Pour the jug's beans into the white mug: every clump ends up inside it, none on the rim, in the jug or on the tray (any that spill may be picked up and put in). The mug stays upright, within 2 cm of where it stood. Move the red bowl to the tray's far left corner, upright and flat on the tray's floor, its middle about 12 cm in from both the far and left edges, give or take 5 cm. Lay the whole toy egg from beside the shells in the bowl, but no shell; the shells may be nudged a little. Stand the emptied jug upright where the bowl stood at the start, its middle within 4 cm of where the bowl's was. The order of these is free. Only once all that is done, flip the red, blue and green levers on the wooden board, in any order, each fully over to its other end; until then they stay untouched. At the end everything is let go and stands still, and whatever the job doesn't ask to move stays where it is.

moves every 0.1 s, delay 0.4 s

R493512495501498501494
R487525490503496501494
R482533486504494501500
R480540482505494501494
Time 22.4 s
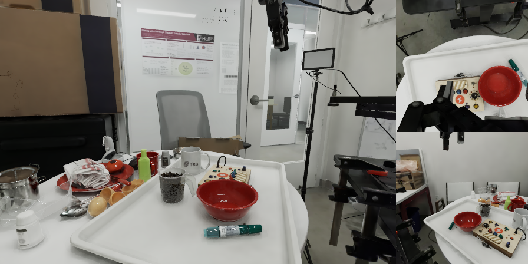C511 R552477376522597501452512413082e640378321

R479541482506494501494
R479542484507493502500
R485530489506495501500
R484530489505495501494
R482531489506495502494
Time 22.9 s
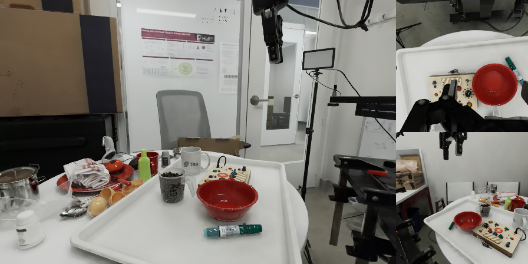C511 R547484372521598503456512411075e637377322

R479536487506494502500
R485529489505496502500
R484531488505496501494
R482532488505495502494
R479536486506494502495
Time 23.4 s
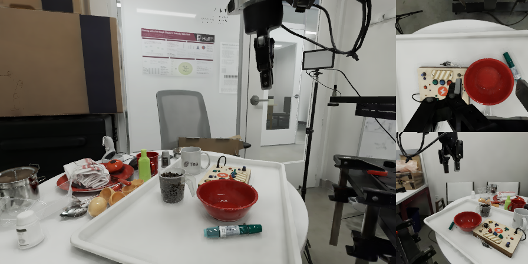C511 R540498366518598511464517408064e629377325

R483529488505495502500
R483531487505495502493
R481533486505495502494
R478537484505494502495
R482529487504496502500
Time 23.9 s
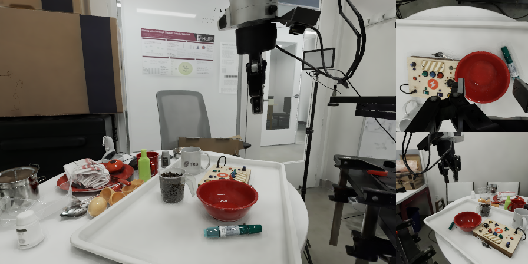C511 R534510361516597518470522407058e619378328

R480531487504496502494
R476532488504496502494
R473537486505495502495
R477530489503496502500
R477534489503496502495
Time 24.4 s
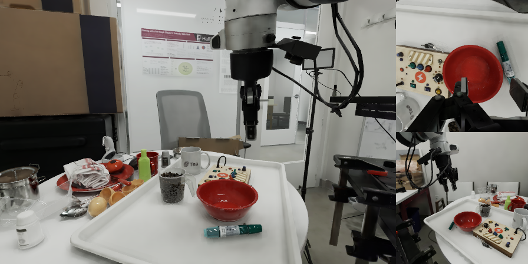C511 R529521357513596523476526407051e609380331

R477537492504496502495
R476539493504496502500
R480533494503497502500
R482531498503498502500
R485527503502498502500
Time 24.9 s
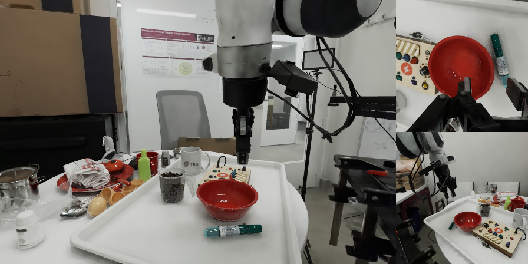C511 R523534352509595529482530406042e596385335

R487524505502499502500
R488521505
R489518504
R490515503502499502500
R490513503
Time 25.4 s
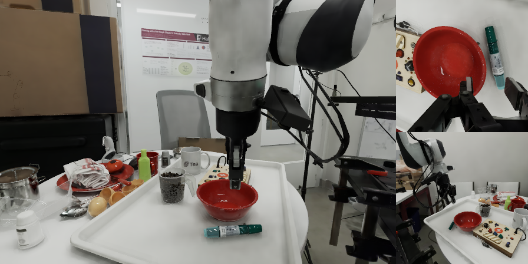C511 R520545349507595532485532407040e586391338

R491511503
R491511503
R491510503
R492508503
R492505503
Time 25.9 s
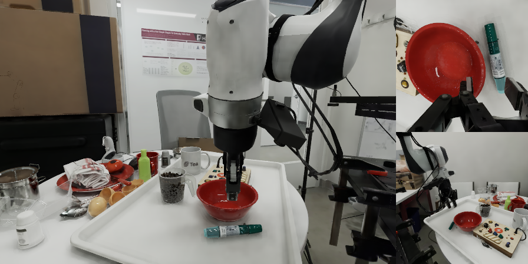C511 R519551350507594532486533407040e580395339

R493502503
R493501502
R493500502
R493500502
R495501502
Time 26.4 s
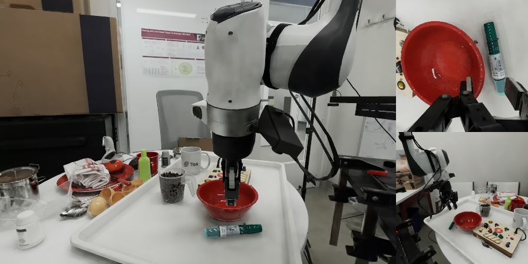C511 R518554351507594532486533407040e578397340

R497501501
hold
hold
hold
hold
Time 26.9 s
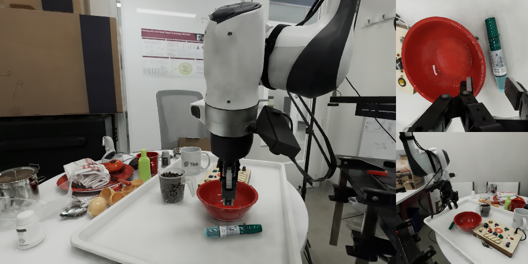C511 R517554351505594533486534407040e577397339

R500512505
R500525509
R501536512
R501541513
R500532509
R498525506
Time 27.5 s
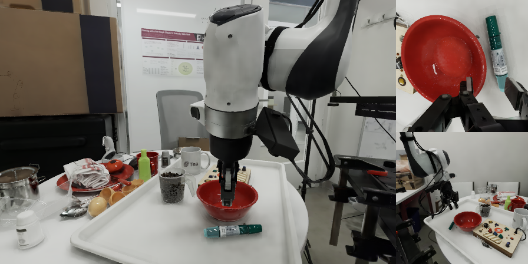C511 R516555351505594534486534407040e577398339

R497519504
R496512503
R497509502
R498505501500499500460
R498502500500499500460
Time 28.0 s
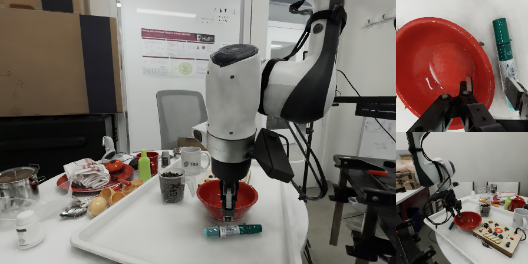C511 R518567356506594533486534407040e569406342

R499500499500500500463
R499500499500500500472
R499500499500500500481
R500500499500500500489
hold
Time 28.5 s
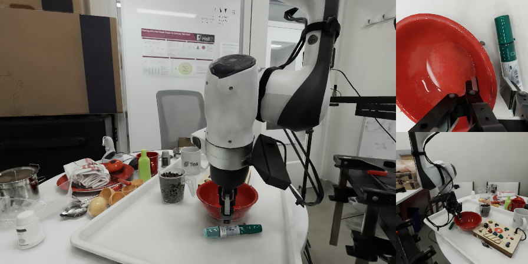C511 R517570357505594534486534407028e567409342

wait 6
R500484500
R500469500
R500470500
R503473500
R509480500
R513486500
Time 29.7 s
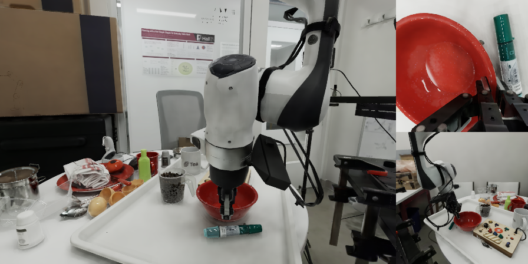C511 R517570357505594534486534407005e567409342

R513489499500500497496
R512490500500500497496
R509490500
R506492501
R503495501
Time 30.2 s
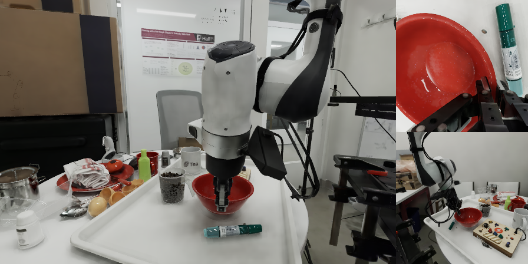C511 R514565357502594534485534407005e569406341

R501498500
hold
R499502499
R498502500
R498502500
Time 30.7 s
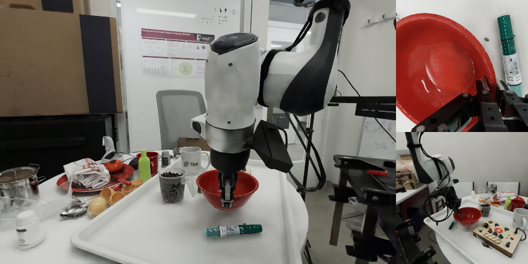C511 R517562357505594534486534407005e572403341

R498502500
R498502500
R498502500
R498502500
R498502500
R494499486
R490496472
R488493464
R478492463
R470492466
R465492470
R458497479
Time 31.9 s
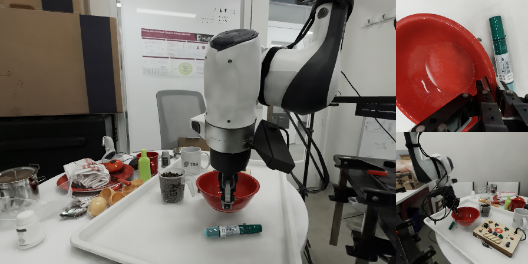C511 R516562352505594533486533407005e572403340

R453503486
R449508492
R447512497
R445513498
R445514499
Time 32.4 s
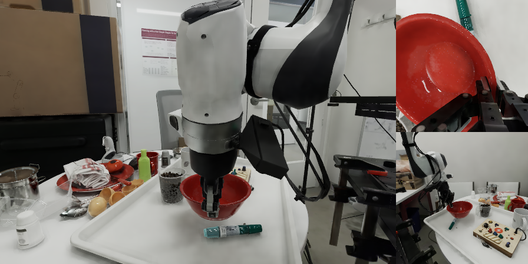C511 R506557340505594533486534407005e570403336

R444514499
R444514499
R444514499
R444517497
R444521495
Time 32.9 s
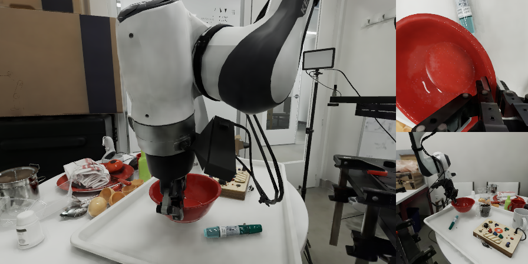C511 R489558339505594533486534407005e564411336

R458519496
R472521497
R484522500
R490521501
R492519502
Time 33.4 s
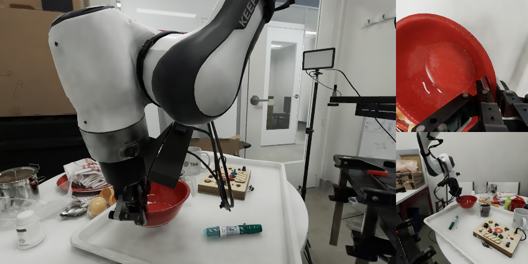C511 R471560338505594533486533407005e557422335

R492515503
R492512503
R492509503502500501524
R493506503502499501524
R493505503502499501521
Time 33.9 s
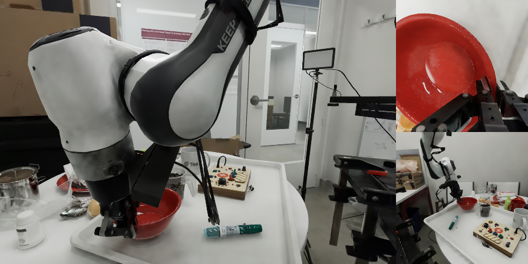C511 R468566337506594532486533407005e554429335

R494505503502499501513
R494505503502499501505
R495505504
R496504503
R497503502
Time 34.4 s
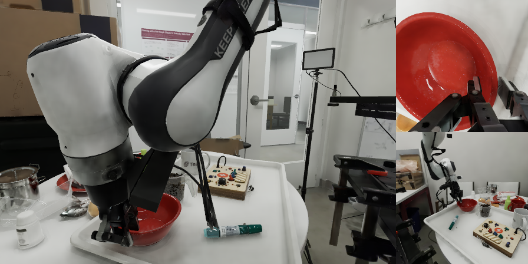C511 R467568337506595532486533407025e553431335

R498501502
hold
hold
hold
R498482496499498501500
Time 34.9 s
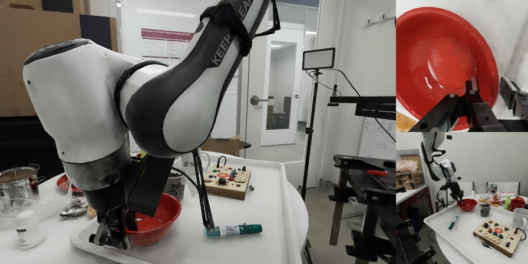C511 R466569337505594534486534407028e553432333

R496465492498496502500
R491462497494490504509
R490465503491486506509
R494475511488483507513
R498485518487481507507
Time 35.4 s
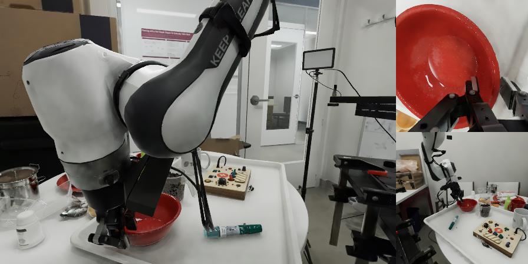C511 R465568337505594534487534407028e553432334

R500490519486480508512
R499491517486479508506
R498490515486479508511
R496489513486479508506
R492490514486479509513
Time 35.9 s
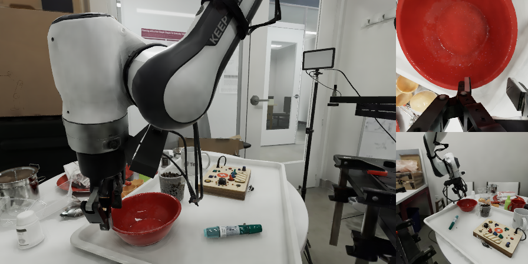C511 R457560341491597524502524403045e556427340

R488493515485480509508
R483496520485481509514
R476497524485482509507
R476497518487487508506
R471499520490491507500
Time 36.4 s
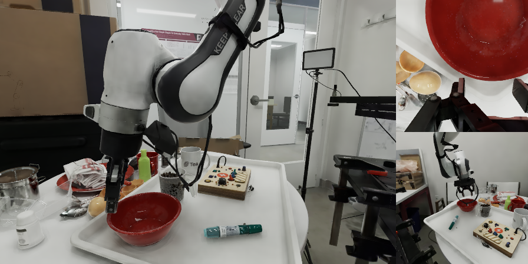C511 R453558350478597507524513404057e560427355

R469501522492494504500
R468501522493496503500
R473499517494498502500
R476499516495499502500
R479499514495500501500
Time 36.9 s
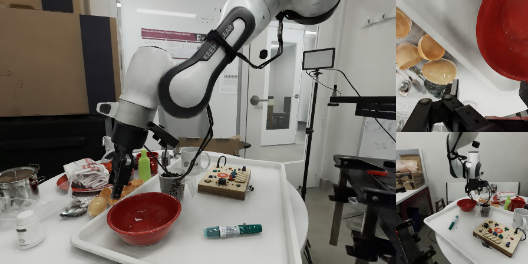C511 R448558362470595489545504411071e566437372

R481498514496500501500
R482497512496501500500
R484496510496501500500
R485495507496501500500
R486495505497501501500
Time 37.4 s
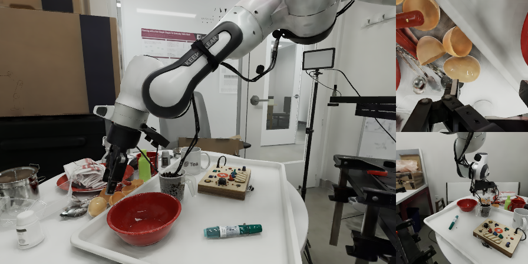C511 R441560369469594486548503412071e565446374

R487495504497501501500
R488495504497501500500
R489495504497501500500
R491494502497501500500
R492494500497501501500
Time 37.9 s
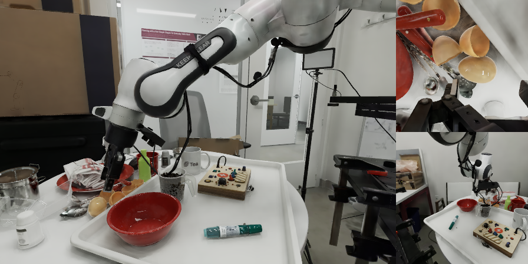C511 R437561374468594485548502412071e564452374

R494494498496500501500
R495493497496500500500
R495493497496501500500
R495492497497501500500
R496493498
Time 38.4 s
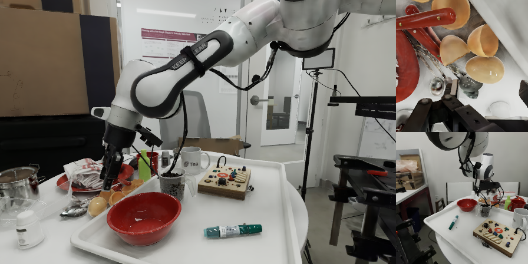C511 R435562376469594486548503412071e563454373

R498496499
hold
hold
hold
hold
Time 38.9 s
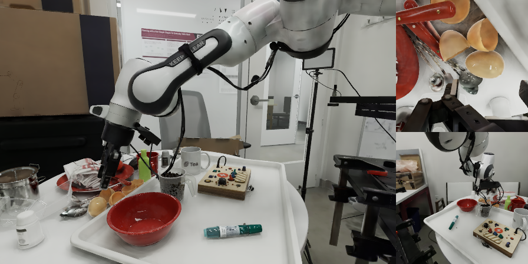C511 R434560376468593484548501412071e563455373

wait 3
R497509498500504500500
R494519495500508500500
R490528494500510500500
R487531494501510500500
R487526497502508501500
R486522500502506502500
R487518503502505502500
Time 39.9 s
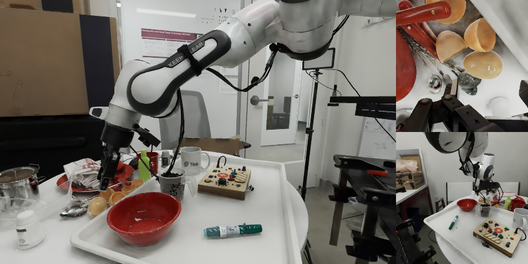C511 R434562375469593483545499411071e562457372

R489513505502504502500
R490512505502504502500
R492510504502503502500
R493510504502502501500
R495510504
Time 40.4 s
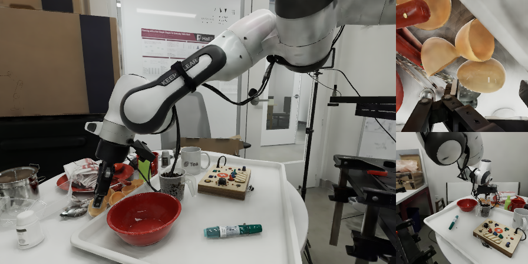C511 R431571372469594484541498409071e559464367

R498510505
R501510505
R501508505
R500505505
R498502504e497498495
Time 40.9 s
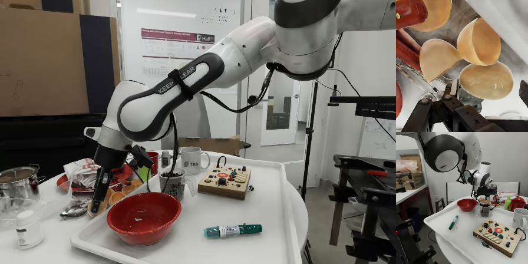C511 R430574372468593485539499408071e558469364

R498501504e497497495
R498500504
R498498503
R499497503
R500497502
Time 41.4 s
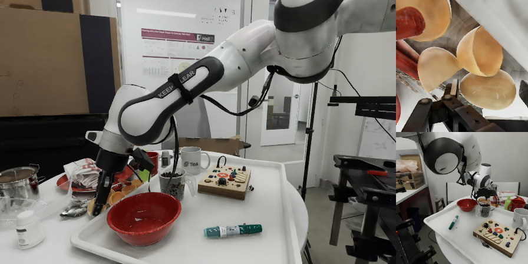C511 R430577372468594485539498408071e558471364

R501498502
R502499500
R502500499
R502501498
R502501497
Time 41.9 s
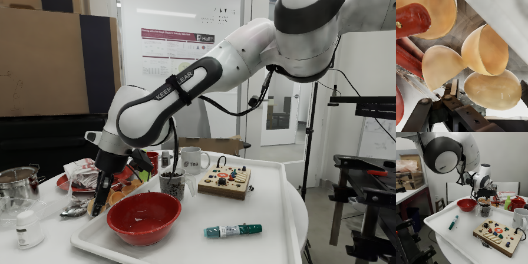C511 R429577373467593487539501408071e557471362

R502501498
R502500498
R502500499
hold
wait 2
R501499501499501500460
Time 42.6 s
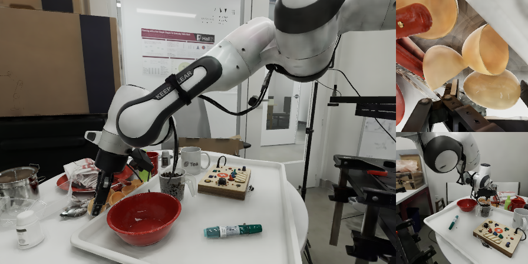C511 R430577373467594487539501408071e557471362

R501500501499501500460
R500500500499501500460
R500501500500501500460
R500500499500500500460
R500500499500500500460
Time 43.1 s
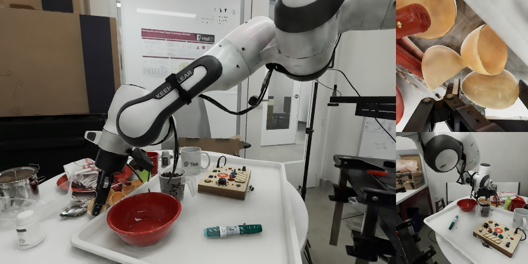C511 R430577373467594487539500408065e557470362

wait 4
R499494499
R499487499
R501471499
R504458498
R509446498
R513439496
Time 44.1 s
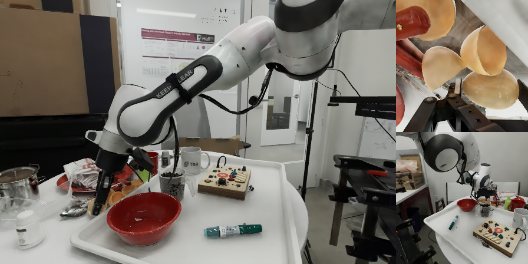C511 R430576373467594487538500408063e557468363

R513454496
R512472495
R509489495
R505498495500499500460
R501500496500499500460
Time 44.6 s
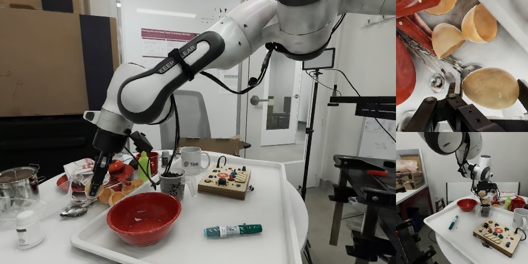C511 R429564373466593487537500407063e558458366

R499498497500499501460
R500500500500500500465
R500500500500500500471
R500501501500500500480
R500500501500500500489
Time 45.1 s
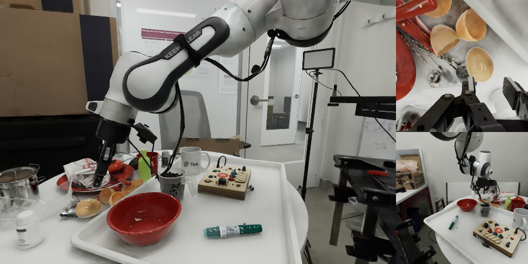C511 R433557372468594486538499407035e561449369

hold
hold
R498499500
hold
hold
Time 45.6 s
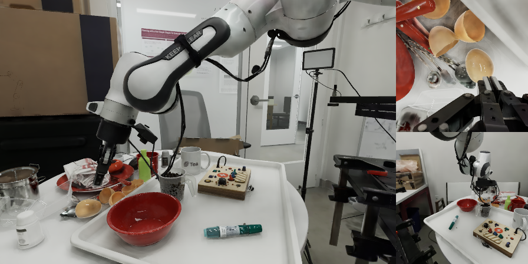C511 R434558372468594486538499407000e561449369

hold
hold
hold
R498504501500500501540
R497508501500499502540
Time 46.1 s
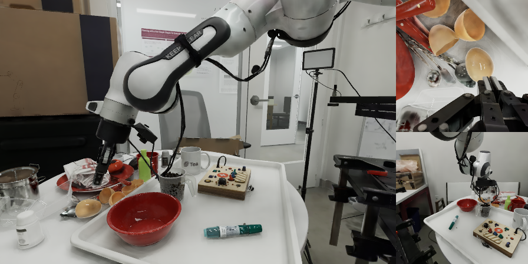C511 R433557372468594486538499407000e561449369

R496512501499499503540
R495516501499499504540
R494518501499498504540
R493519501499497505533
R490521499499497504525
R486524499499498504517
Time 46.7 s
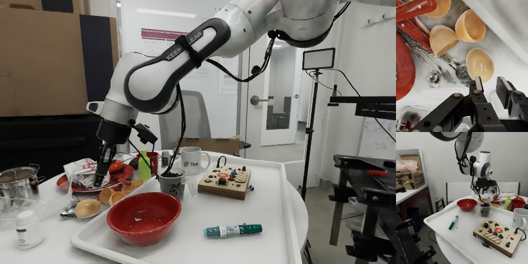C511 R433558372467594486538499407020e561450369

R483527498500498503509
R481529498500499503500
R480530497501499503500
R480529497
R482526499
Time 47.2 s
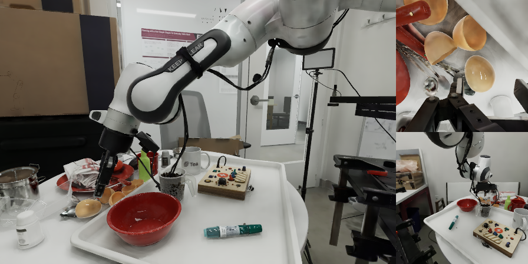C511 R433564371466593484539499408061e561455370

R484524500
R487520502
R490517502
R492512502500498500460
R494509501500498500460
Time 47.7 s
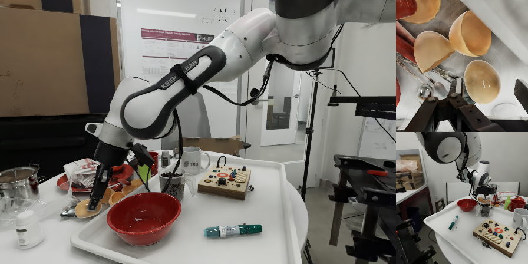C511 R429572370464592484538499408061e558464366

R495507501500498500460
R496507500500498500460
R496507499500498500460
R496507499500498500460
R497507499
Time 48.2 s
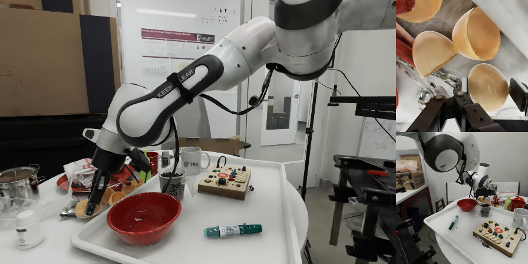C511 R427575370463592485538500408050e558469363

R498506500
R499506501
R500506502
R501498502
R502491501
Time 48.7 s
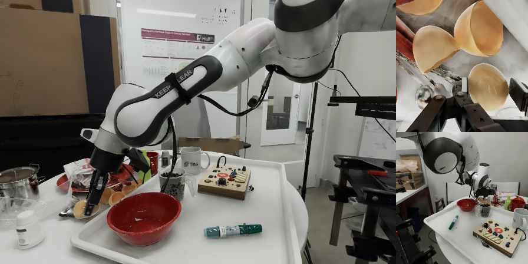C511 R426575370463592485540501408049e557471362

R505475500
R508460499e503449514
R511444498e506432519
R515433501
R518446505
R520464508501502498490
